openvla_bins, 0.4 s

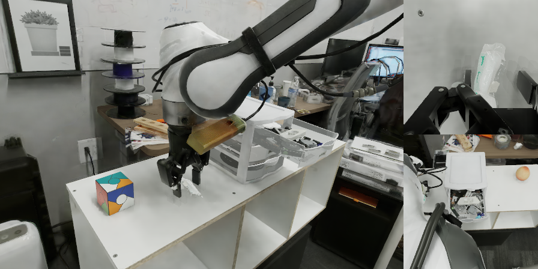R -34 121 585, 1 91 42, -66 32 -68, 60. Camera 366, 7 -92 -39

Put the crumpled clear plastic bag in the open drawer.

128 129 129 127 128 128 161
